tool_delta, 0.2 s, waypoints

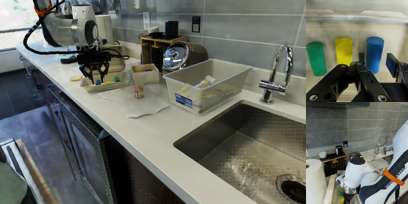R -293 331 898, -5 98 20, -96 0 -27, 41. Camera 370, -2 46 89, 100 5 0

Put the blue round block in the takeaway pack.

R497499461500500500499
